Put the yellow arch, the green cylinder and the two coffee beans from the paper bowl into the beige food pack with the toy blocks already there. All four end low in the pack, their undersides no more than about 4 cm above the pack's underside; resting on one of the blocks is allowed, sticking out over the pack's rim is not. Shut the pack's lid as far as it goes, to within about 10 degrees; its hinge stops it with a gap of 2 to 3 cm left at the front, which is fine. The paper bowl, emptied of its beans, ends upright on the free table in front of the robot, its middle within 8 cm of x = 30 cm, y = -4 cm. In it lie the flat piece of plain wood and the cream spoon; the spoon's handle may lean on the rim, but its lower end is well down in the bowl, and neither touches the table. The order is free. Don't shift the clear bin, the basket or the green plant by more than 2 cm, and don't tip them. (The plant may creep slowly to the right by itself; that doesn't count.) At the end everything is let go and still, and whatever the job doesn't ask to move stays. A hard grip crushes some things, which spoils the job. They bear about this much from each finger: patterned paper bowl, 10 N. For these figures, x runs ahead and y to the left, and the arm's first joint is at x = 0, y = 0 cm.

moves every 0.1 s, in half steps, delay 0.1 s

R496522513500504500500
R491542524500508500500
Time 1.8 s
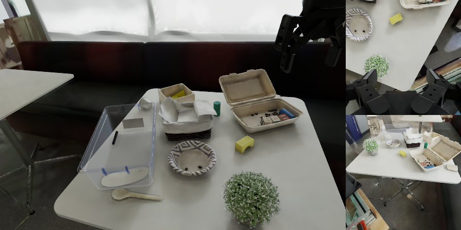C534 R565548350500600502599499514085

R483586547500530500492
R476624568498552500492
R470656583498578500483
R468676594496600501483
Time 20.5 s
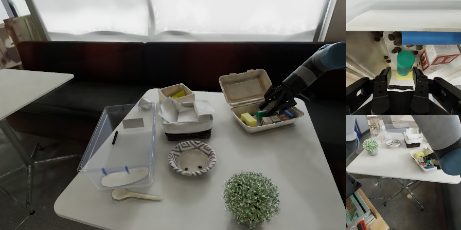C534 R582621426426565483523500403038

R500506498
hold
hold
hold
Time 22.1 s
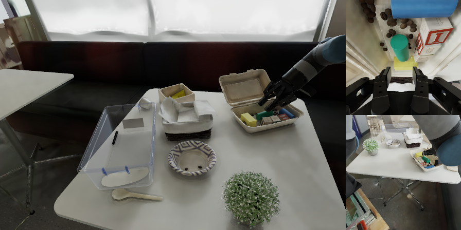C534 R578614423427566484520498402038

R336470377485566440491
R326480369481578430480
R321486363480586422480
R315492360479594418487
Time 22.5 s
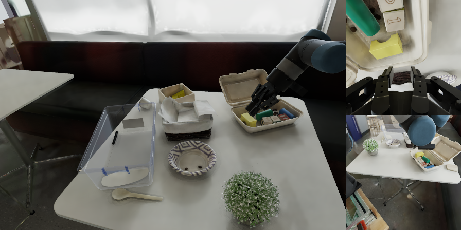C534 R560611410441580493496489401030

R308494353479600412489
R299498349481600412500
R292502342482600412500
R288504340486588421500
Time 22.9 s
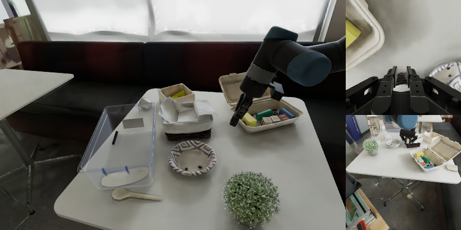C534 R542611396467594499462486409018

R287510338489576431500
R310518355494556448500
R339524375499538466500
R390520414501520482500
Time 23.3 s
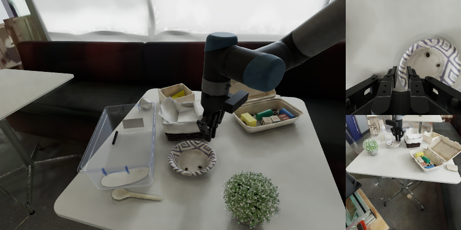C534 R519613379494600499433495426018

R433516447503510491500
R463508471501504496500
R482504487
R489502494
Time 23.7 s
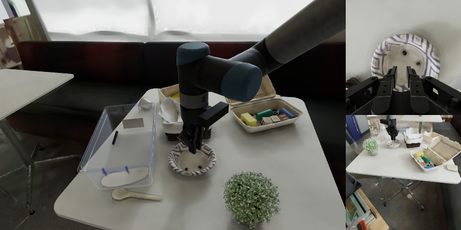C534 R509615371500600500428500430018

R493500497
R496500499
hold
hold
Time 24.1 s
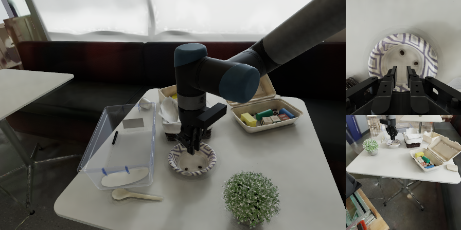C534 R508615370500600500428500430018

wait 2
R511526490
R521552481
R525572478
R523582478
R518574483
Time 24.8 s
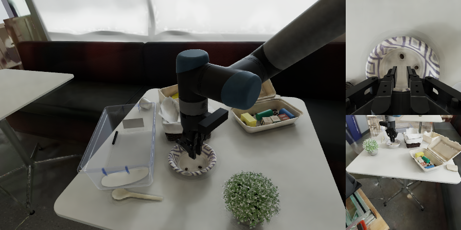C534 R510619369500600500428500430018

R512562488
R509544493
R505528495
R504516497
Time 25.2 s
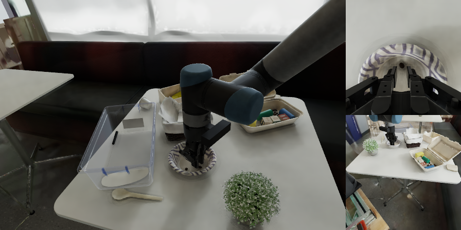C534 R511627367500600500428500430018

R504510497
R504506497
R504504497
R504502497
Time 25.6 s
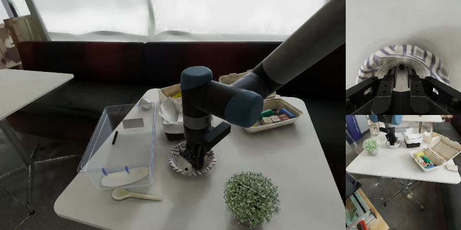C534 R511628367500600500428500430018

hold
hold
hold
hold
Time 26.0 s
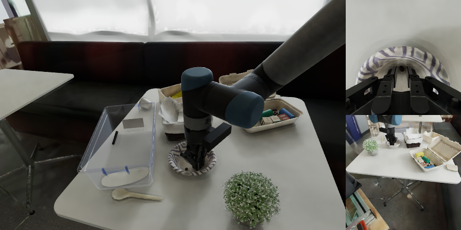C534 R511629367500600500428500430018

hold
R500498500500500500482
R500500500500500500482
R500500500500500500482
R500500500
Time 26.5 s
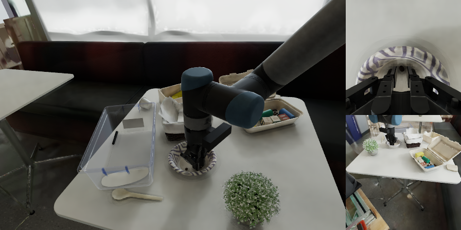C534 R511629367500600500428500430013

R500500500500500500493
R500500500500500500493
R500500500500500500493
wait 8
R502472502
R505444503
R532416525
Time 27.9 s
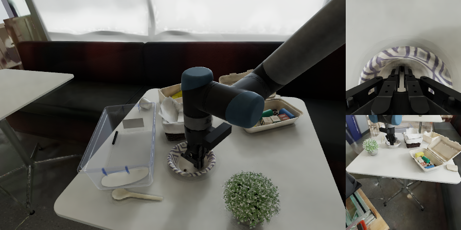C534 R512628367500600500428500430007

R558394550
R595396581
R625404606
R650424623
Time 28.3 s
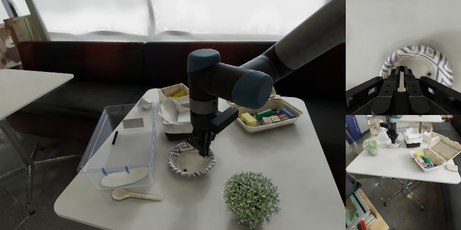C534 R518618372501600500428500430007

R666440633
R675458637
R679470639
R681482640
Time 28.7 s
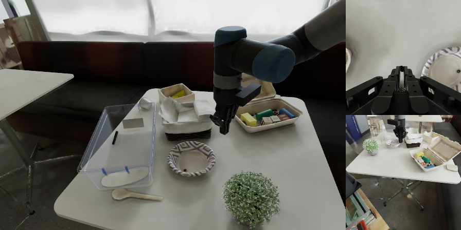C534 R537610387500600500428500430007

R681490640
R681498640
R681504642
R681514642
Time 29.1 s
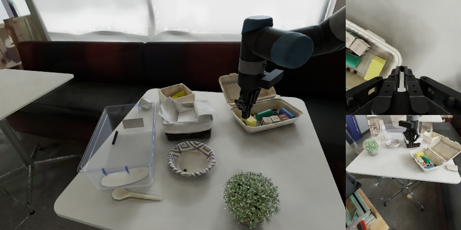C534 R559609404500600500428500430007

R682522644
R673534638
R664542631
R629556606
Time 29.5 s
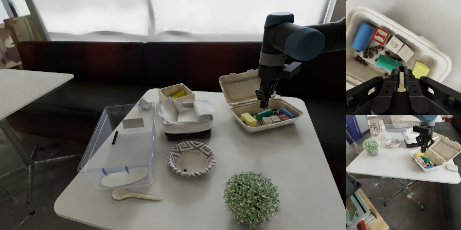C534 R580611421500600500428500430007

R599568580
R563570553
R535566531
R519548519
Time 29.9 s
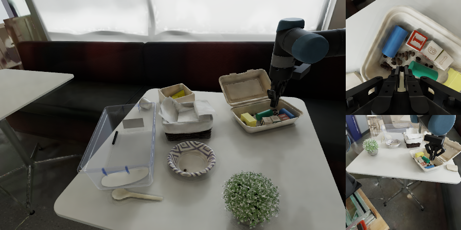C534 R593619431500600500428500430007

R508532511
R505518505
R503510504
R500506502
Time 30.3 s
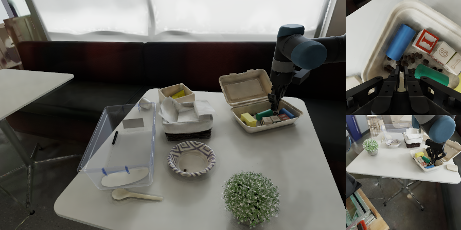C534 R595623433500600500428500430007

R500504502
hold
hold
hold
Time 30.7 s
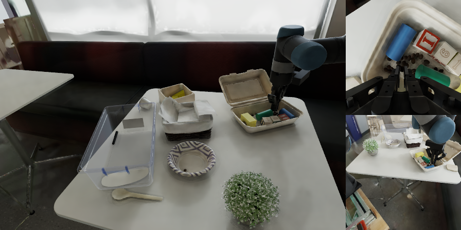C534 R595624433500600500428500430007

hold
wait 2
R500498500500500500514
R500498500500500500511
R500500500500500500511
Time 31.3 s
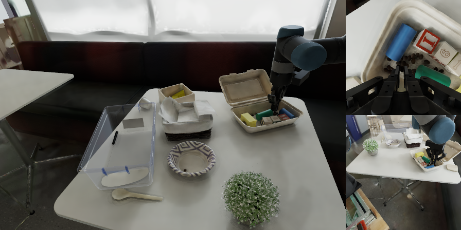C534 R595624433500600500428500430007

R500500500500500500511
R500498500500500500505
hold
hold
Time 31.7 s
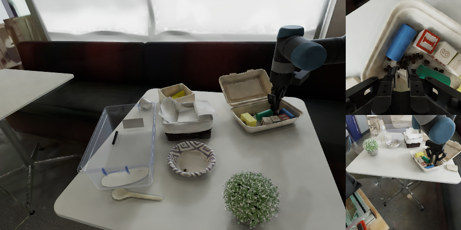C534 R595624433500600500428500430018

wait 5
R498476500
R498452500
R471438480500494500500
R443430460500488500500
R398434427500464500500
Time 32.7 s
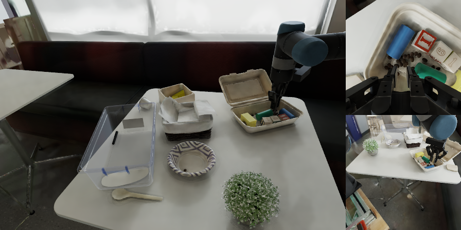C534 R594619432500600500429500430018

R361442400500444500500
R334454378500418500500
R317464364500400500500
R310474357500384500500
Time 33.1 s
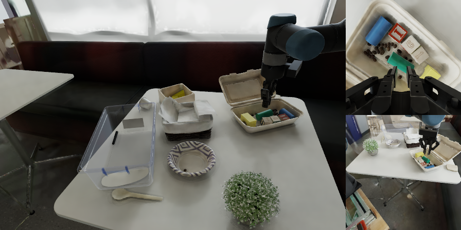C534 R579612422500600500445500417018

R308480353500374500500
R308488353500366500500
R308492353500362500500
R305498352500364500500
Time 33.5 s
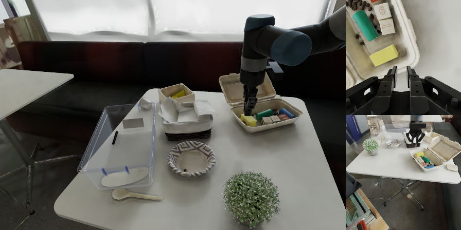C534 R556609406500600501492501400018

R305502350500366498500
R303506350500374498500
R303512352500382498500
R310522355498404498500
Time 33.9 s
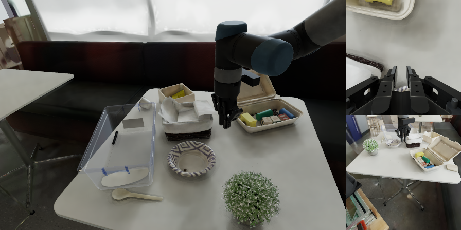C534 R532608388500600501546501411018

R315530360498424498500
R346542382498450498500
R376550404500470500500
R417544434500484500500
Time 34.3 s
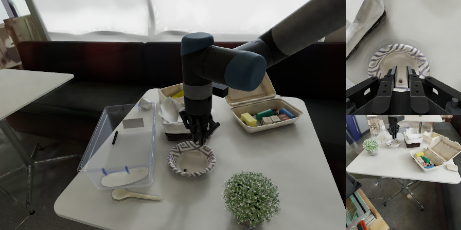C534 R511611373500600500574500432018

R449534459500492500500
R474522478
R488514488
R495510493
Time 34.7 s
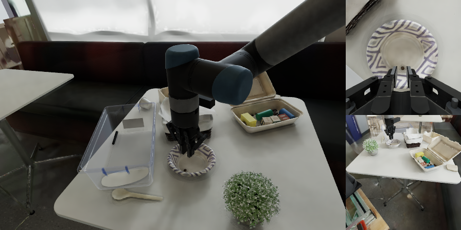C534 R503614367500600500577501436018

R497508494
R497508496
R498506498
hold
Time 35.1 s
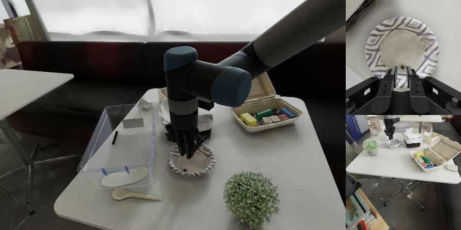C534 R502615366500600500577500436018

hold
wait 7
R499522496
R497548492
R495566491
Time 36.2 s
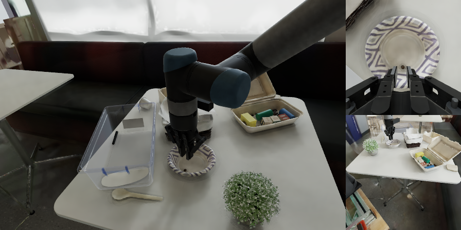C534 R502616366500600500577500436018

R497578490
R498570490
R501560492
R501542494
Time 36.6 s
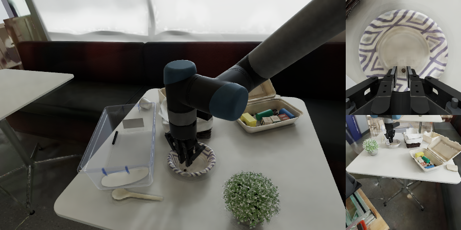C534 R501624365499600501577501436018

R503528493
R503518493
R503512493
R503508493
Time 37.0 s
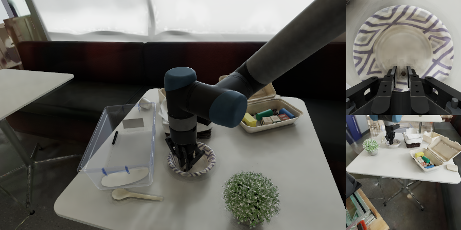C534 R501627365499600501577501436018

R503506495
R503506495
R501504496
hold
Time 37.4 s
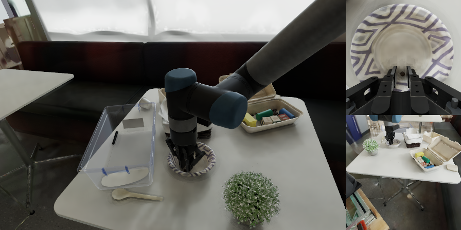C534 R501628365500600500577500436018

hold
hold
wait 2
R500500502500500500482
R500500502500500500482
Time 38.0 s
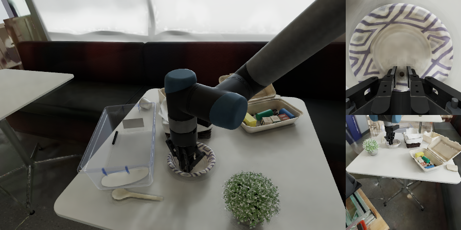C534 R501628364500600500577500436018

R500500502500500500482
hold
R500500502500500500493
R500500502500500500494
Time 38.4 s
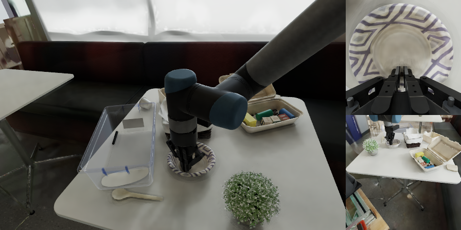C534 R501628364500600500577500436006

R500500500500500500494
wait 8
R503476504
R505452505
R534432527
R560416548
R599418578
R630424599
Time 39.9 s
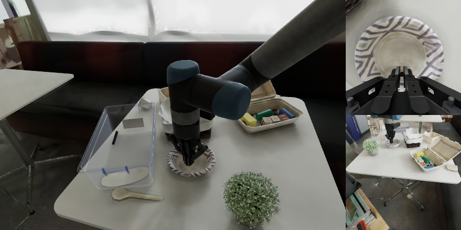C534 R505622367500600500577499436006

R653438614
R667448624
R675460627
R680468630
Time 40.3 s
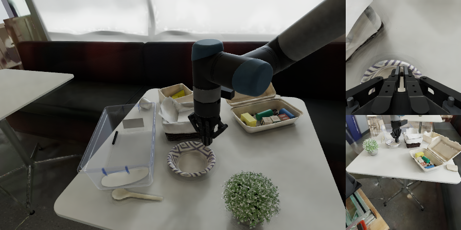C534 R522615380500600500577500436006

R682474630
R682478632
R682484632
R682488632
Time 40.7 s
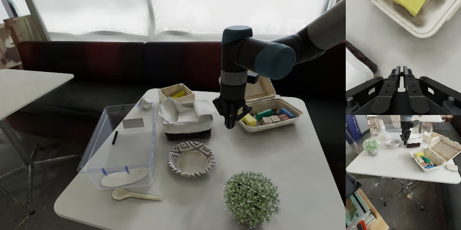C534 R544612396500600500577500436006

R682492632
R682494632
R682500634
R682504634
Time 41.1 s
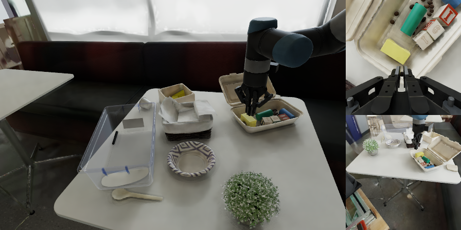C534 R565612412500600500577500436006

R669512624
R655516614
R619528589
R587538566
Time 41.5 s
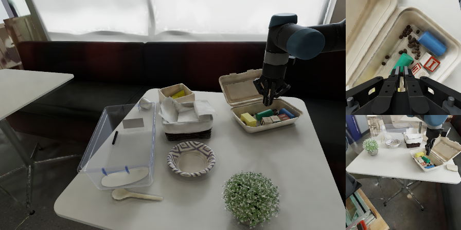C534 R586613427500600500577500436006

R553544543
R530548526
R514536514
R507524509
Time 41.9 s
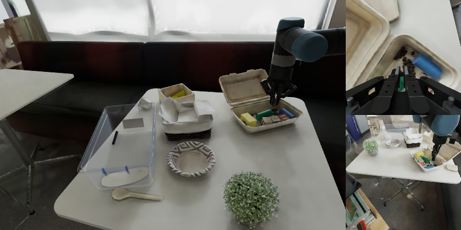C534 R594618433500600500577500436006

R503514504
R500506502
hold
hold
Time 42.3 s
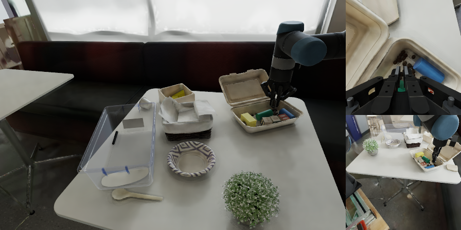C534 R595621434500600500577500436006

hold
hold
R500498498500500500514
R500498498500500500512
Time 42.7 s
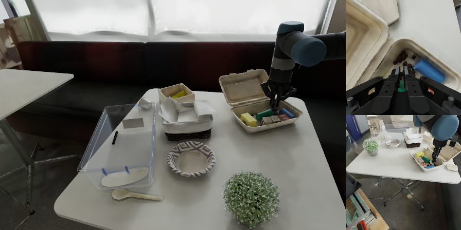C534 R595621434500600500577500436006

R500498500500500500512
R500498500500500500512
R500496500500500500506
hold
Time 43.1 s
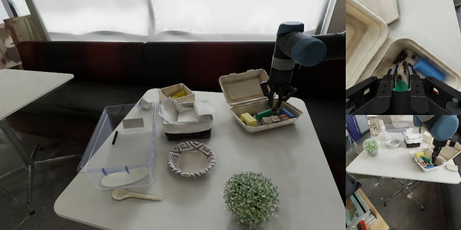C534 R595621434500600500577500436018

hold
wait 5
R500480502
R498458502
R480448487500502500500
